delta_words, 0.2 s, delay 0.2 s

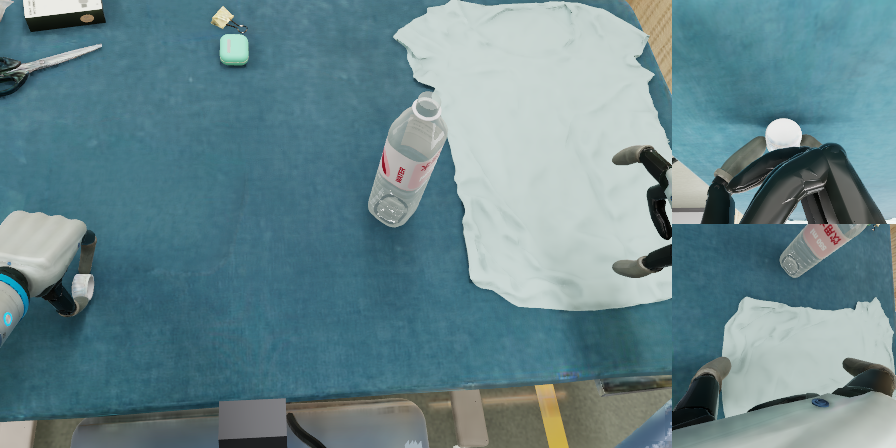R 371 539 341, -42 81 41, -4 -46 89, 100, tips -5 72 141, -10 161 142, -27 84 109, -35 82 78, -49 87 64. L -223 700 304, 53 85 3, -4 0 100, 28, tips 22 89 119, 45 116 141, 49 71 97, 49 79 70, 61 81 55. Camera 722, 9 86 50, 99 -11 0

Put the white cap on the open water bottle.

L right 3 up 18 away 1 tipaway 3 cw 3 tipleft 2 close 28
